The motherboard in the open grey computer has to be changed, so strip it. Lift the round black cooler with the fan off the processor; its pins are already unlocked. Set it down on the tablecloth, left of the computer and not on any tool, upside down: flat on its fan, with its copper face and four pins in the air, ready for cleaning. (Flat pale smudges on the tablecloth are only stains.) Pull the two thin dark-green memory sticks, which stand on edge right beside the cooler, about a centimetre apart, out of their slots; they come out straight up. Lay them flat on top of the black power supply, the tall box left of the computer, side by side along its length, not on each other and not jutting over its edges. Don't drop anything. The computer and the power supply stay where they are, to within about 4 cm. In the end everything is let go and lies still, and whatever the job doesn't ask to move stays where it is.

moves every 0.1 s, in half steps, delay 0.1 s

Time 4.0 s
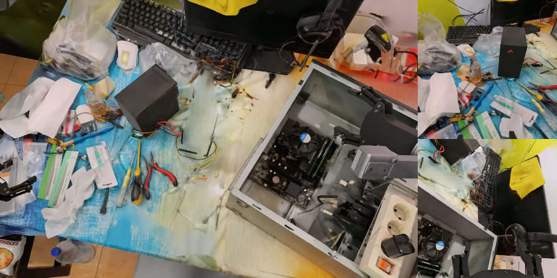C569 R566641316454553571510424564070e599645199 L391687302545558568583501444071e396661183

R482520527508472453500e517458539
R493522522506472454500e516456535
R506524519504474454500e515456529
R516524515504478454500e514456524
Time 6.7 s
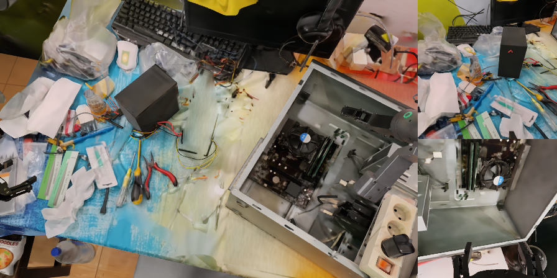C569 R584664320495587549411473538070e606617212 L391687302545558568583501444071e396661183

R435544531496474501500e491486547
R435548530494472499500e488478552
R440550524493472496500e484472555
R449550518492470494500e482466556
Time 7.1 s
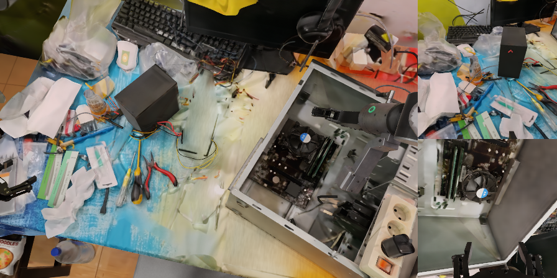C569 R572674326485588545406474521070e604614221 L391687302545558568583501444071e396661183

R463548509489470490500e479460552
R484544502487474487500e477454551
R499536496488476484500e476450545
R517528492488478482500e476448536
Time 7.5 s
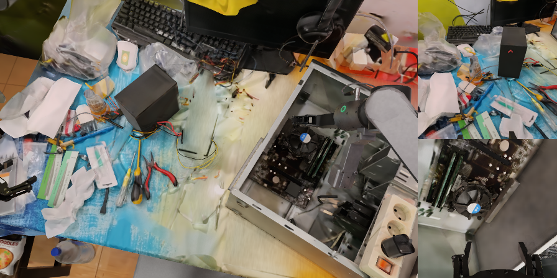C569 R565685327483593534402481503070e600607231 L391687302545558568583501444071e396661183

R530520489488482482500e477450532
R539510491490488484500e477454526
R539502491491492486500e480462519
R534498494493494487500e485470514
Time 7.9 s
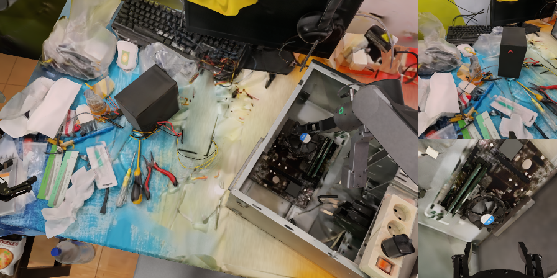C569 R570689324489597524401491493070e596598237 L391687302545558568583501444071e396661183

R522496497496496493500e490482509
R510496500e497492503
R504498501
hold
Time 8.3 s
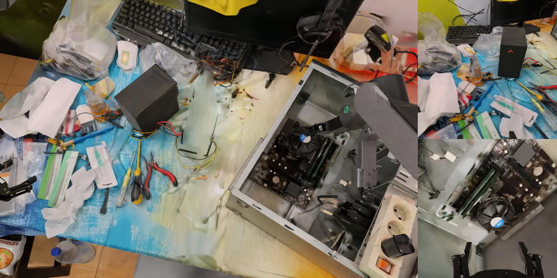C569 R574689323493598521401495491070e594595239 L391687302545558568583501444071e396661183

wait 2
R497506503500498498500e494498508
R488522509495490497500e480496527
R480540513490480494500e460494550
R478550509488474491500e447496562
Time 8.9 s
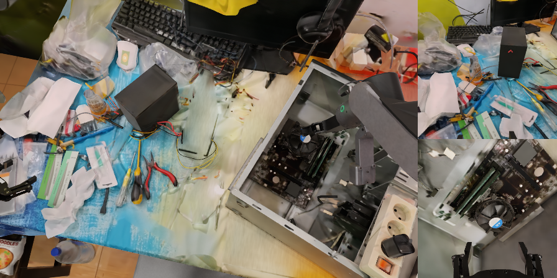C569 R572692324493598519401496485070e591594242 L391687302545558568583501444071e396661183

R479550505485472489500e442496561
R484540504488476491500e444500552
R491526504492484494500e463500533
R498512500497492497500e483502514
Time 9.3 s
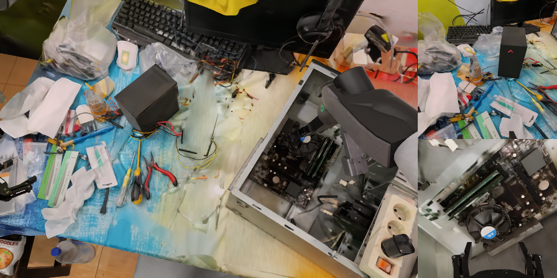C569 R568700326496599509405499468070e581594253 L391687302545558568583501444071e396661183

hold
hold
hold
hold
R502508501500500498474
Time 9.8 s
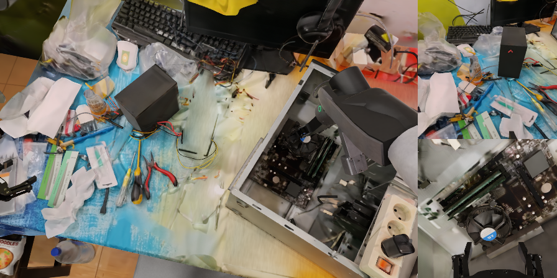C569 R568701326497600509406500466070e580594254 L391687302545558568583501444071e396661183

R505514503500500500474
R505518505498500500483
R507518503e514534499
R502512501e519534494
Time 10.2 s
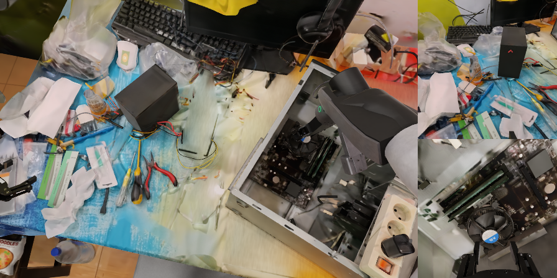C569 R569703326497600508406500466045e579596255 L391687302545558568583501444071e396661183

R497512503
R501510504
R503510503
R501510504
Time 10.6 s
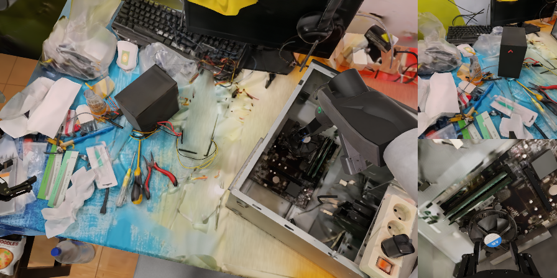C569 R570705327497600508406500466045e581600255 L391687302545558568583501444071e396661183

R501510504e506516499
R500508502e507516496
R498508500
R502506501
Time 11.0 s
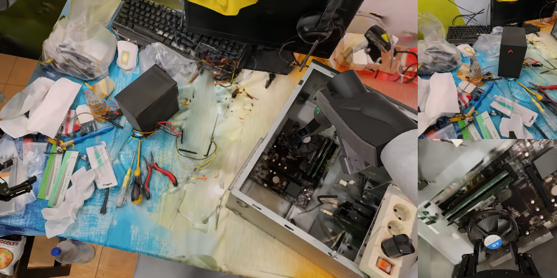C569 R570707327497600508406499466045e581602255 L391687302545558568583501444071e396661183

R502506501
R500506502
R499506502
R499506502
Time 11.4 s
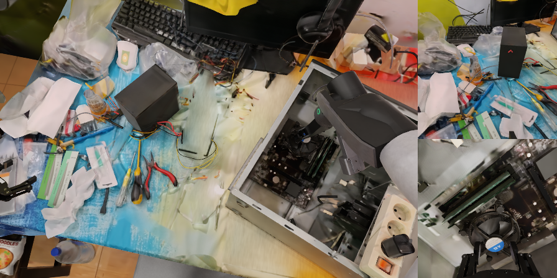C569 R570708327497600508406500466045e581603255 L391687302545558568583501444071e396661183

R498506500
R498506500
R500506500
R500506502
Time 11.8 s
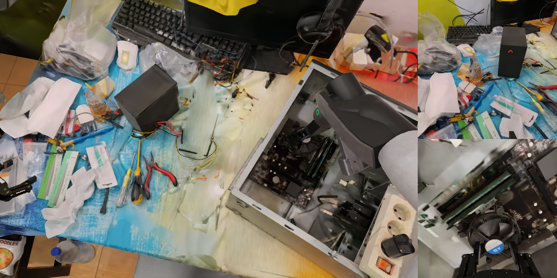C569 R570709327497600508406499466045e581604255 L391687302545558568583501444071e396661183

R500506502
R498506500
R498504500
R498504500500500500460
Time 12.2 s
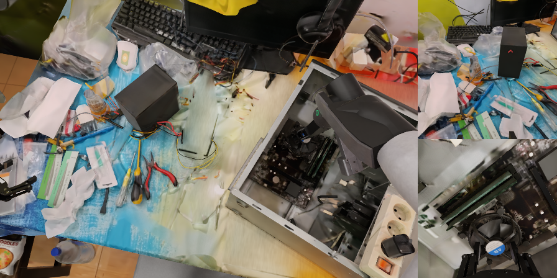C569 R570710327497600508406500466045e581604255 L391687302545558568583501444071e396661183

R498504500500500500460
R498504499500500500468
R498502499500498500471
R498502499500498500471
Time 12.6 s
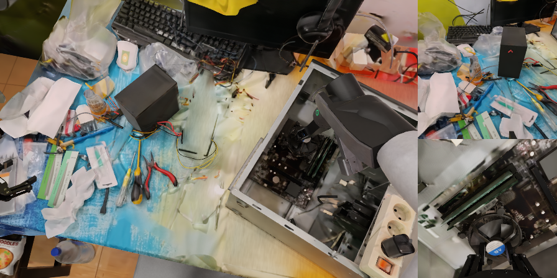C569 R570710328497600508406500466031e581605255 L391687302545558568583501444071e396661183

R498502499500500500471
hold
hold
hold
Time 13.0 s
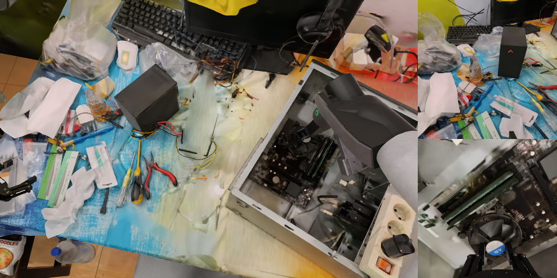C569 R570710328497600508406500466031e581604255 L391687302545558568583501444071e396661183

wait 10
R498490499 L510494500506504501463
R498478499 L520490497510508500464
R500472500 L524490496512510499476e489476480
R501466504 L524490498512510499494e482468477
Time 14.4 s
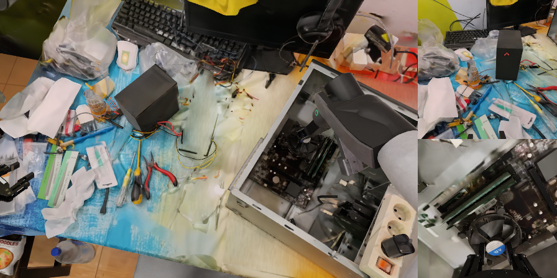C569 R570709327497600508406500466031e581603255 L394686302548554570581504441038e397661182

R501464504 L525496492509510502500
R503464505 L523494495511510502500
R503464505 L524490496512510499500e493482487
R501464504502502501490 L526490496512510499500e487476487
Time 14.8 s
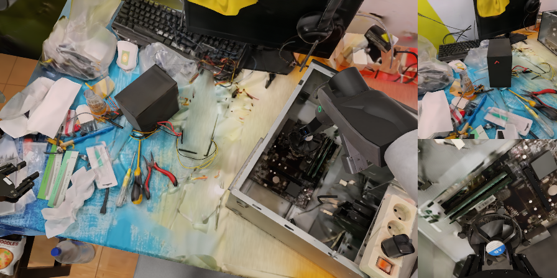C569 R570704327497600507406500466031e582600254 L398683301552548571576510436035e395657179

R501466504 L523496493509510502500
R500466502505502503490 L523494495510510500500
R500462500505504503490 L526488496512510499500
R501464498505504503490 L522490497510508500500e490482492
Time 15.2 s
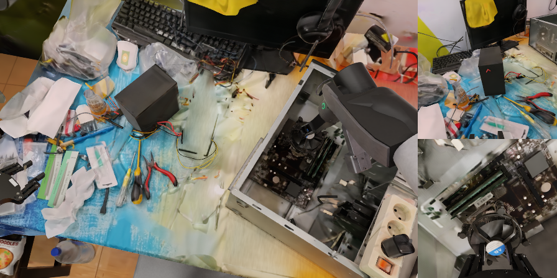C569 R569698326496600508406499467031e584598252 L403681300557542570572516432035e394654177

R500466498505504503490 L524490498510508500500e484478491
R499466496505504505490 L527492494511512502500
R499466496505504505490 L526490496512510499500
R501466496505506505490 L522490497512510499500
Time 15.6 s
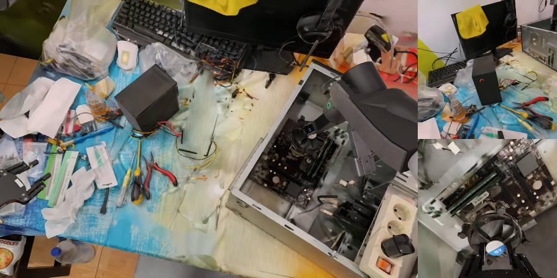C569 R569693324493599510405497469031e587595248 L408679300562536570567522429035e393652176

R499464494505506505490e510474479 L524490496512510499500e489490498
R499466496505504503490e508474480 L522490499510508500500e485486497
R505466495504504501490 L523494495510510500500
R503466493505506505490 L526490496513510501500
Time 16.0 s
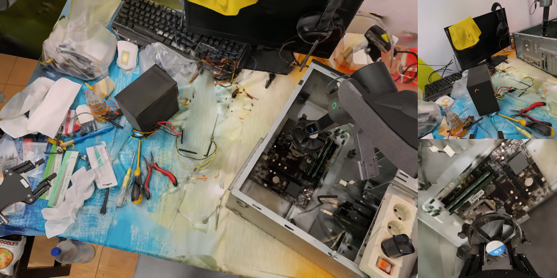C569 R568688322490599513404494472031e589592244 L413677299566530568562529427035e392652176

R501468496505504505490 L522492499510508500500
R499466496505504503490 L522490499512510499500e488494503
R499466494505506505490 L524488496513510501500e484490504
R499466496505504505490 L521492495511510502500
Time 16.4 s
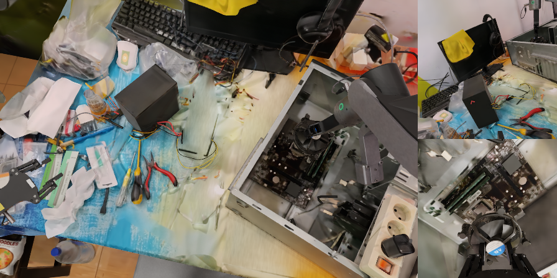C569 R567683320488598515403492476031e592590239 L417674299571524566557536426035e391652177

R501466496505504503490 L524492496510510500500
R497464495505506505490 L526490498512510499500
R499466494507504504490 L524490498512510499500
R501468494507504503490 L522490497513510501500e485496508
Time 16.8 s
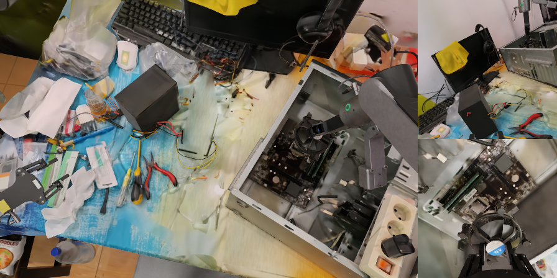C569 R567678318485597517403489478031e594588235 L422672298576519563552542425035e390652178

R499466494505506505490 L524490498513510501500e483494508
R499468496505504505490 L524494496510510500500
R501468494505504505490 L522492497510510500500
R498468490503506505490 L524490496513510501500
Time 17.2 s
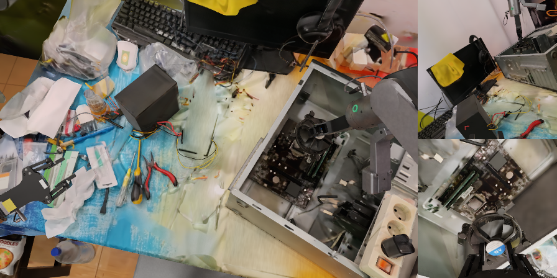C569 R566673316482596521403486481031e596587230 L427670298580513559547549426035e388652180

R498470492503506505490 L522490499513508501500
R497470495503504505490 L522490499512508499500e488500511
R494470493504504507490 L524490496512510499500e485498514
R494470493504504507490 L523494495511510502500
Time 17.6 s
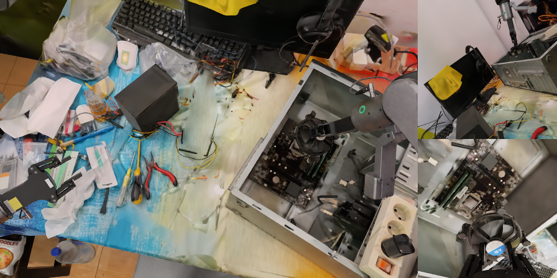C569 R564668314479595522403482484031e598586226 L431667297583508555542555428035e388654182

R492472494504504509490 L522492497511510502500
R488472493505504511490 L524488498513512501500
R488474493502504510490 L522490499513510501500
R486474495502504510490 L522490499512510499500
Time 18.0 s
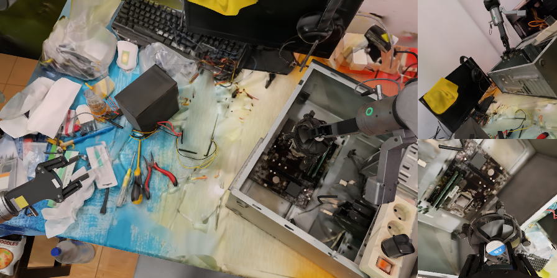C569 R562664312473593524404475486031e599586222 L436665296587505549536562430035e386655185

R485474495503504512490 L524488498512510499500
R486476495503504514490 L522490499513508501500
R485478495501504514490 L524490496513510501500e490502517
R478480495500504516490 L526488496512510499500e486502520
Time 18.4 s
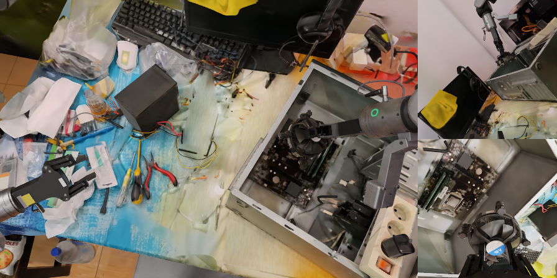C569 R558660310465590525406467489031e600586219 L441663296590501543531568434035e386657188

R478482495501502514490 L524490496511510502500
R478484495501502514490 L522490499513510501500
R474482496500502518490 L524488498515510501500
R477484497500502516490 L522490499512510499500
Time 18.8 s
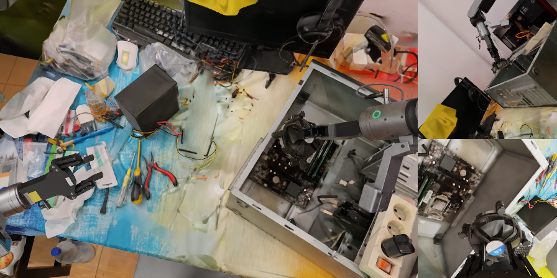C569 R553658308456586525410457490031e601587218 L445661295593497537527574438035e384658192

R477486499500502516490 L522490497512510499500
R473486498500502518490e507520494 L524490498513510501500
R475488498500502516490e507520496 L524490498511510502500
R475492498500500516490 L524488496512510499500
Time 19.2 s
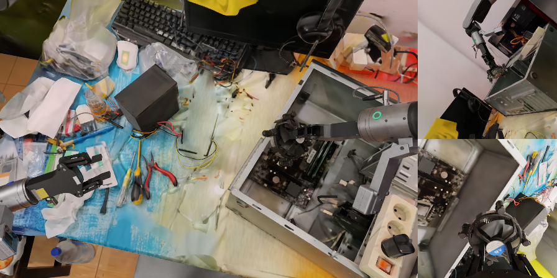C569 R548656307446581525416447492031e602590217 L450659294595495530523579443035e384661196

R472492496500500516490 L524490496515510501500
R475490498500502516490 L522490499513510501500
R475488498498500517490 L522488499513510501500
R473488498498500519490 L524490496513510501500
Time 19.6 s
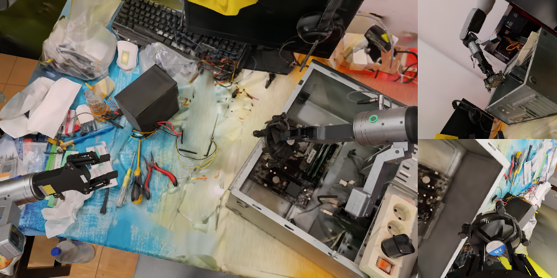C569 R542655306438574524422437493031e603592216 L455656294597492523519584449035e384663201

R475490500500502516490 L522490497512510499500
R475490498500502516490 L522490499512510499500
R470488497500500518490 L524490498513510501500
R475490498500500516490 L522490497513510501500
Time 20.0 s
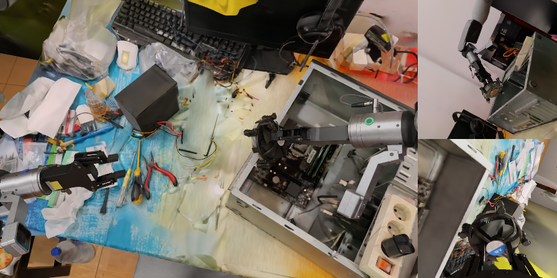C569 R537654306429567523430428494031e603594216 L459654293598491515515588455035e384665206

R475490498498500517490 L522488497513510501500
R472488496498502519490 L524490498513510501500
R475490498500502516490 L524490498513510501500
R474490496500500516490 L522490499512510499500
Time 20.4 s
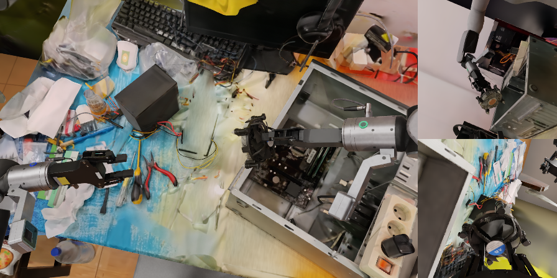C569 R532653305422558523439421496031e604596217 L464652292599490507512592462035e385667211

R472488496498500519490 L524488496515510501500
R475490498498500517490 L522490497513508501500
R475490498500500516490 L522488497512510499500
R470488497500502518490 L526488496513510501500
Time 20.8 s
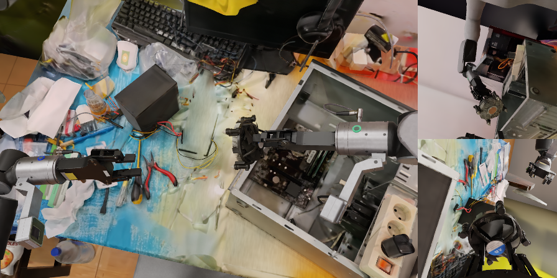C569 R526651304416549522449414497031e604598217 L468650292599490500510595470035e386669217

R472490496498500517490 L522490499513510501500
R474488496498500519490 L522490497512510499500e497500531
R473488498498500519490 L524490498510508500500
R474490496500500516490 L524492496509508502500
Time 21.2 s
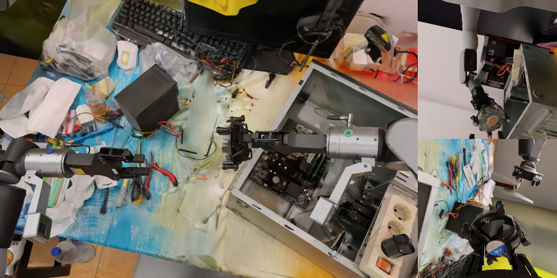C569 R521650303410539522460408498031e604600218 L473648291599490493508597477035e386669223

R475490498499500515490 L522492497508506500500
R477490497499500515490 L522494497506504501500
R479490497499500515490 L520496497504502499500
R481492496499500513490 L518494498504502499500
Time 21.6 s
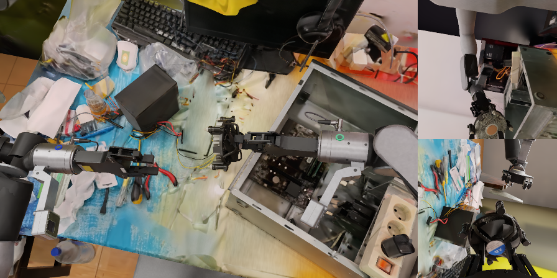C569 R516649302407529522470405499031e604602220 L477647291599491489506598481035e388670226

R483492498498500511490 L516496498e503500512
R484490500500500510490 L516496498e500500510
R484488500500500510490 L514498497
R485490497500500510490 L512496497
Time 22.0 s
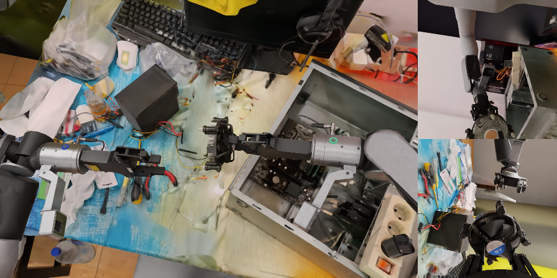C569 R513649302405523522476403500031e604603221 L480646290599491488506598483035e389671228

R487490499500500508490 L512496497
R489492498499500506490 L512498497502502500500
R492490500501500506490 L510498498
R492490500501500506490 L508500500
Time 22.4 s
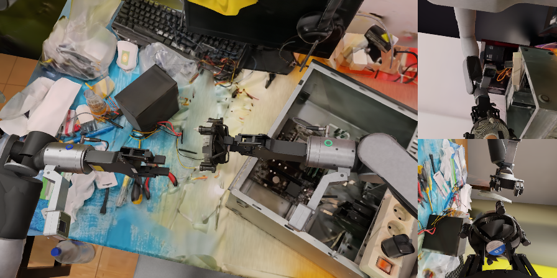C569 R511648301404519522481402501031e604604221 L483646290599491487507598483035e391672228

R492492502501500506490 L506500501
R492492500501500506490 L506500501
R492492500501500506490 L506500499
R494492499 L508500498
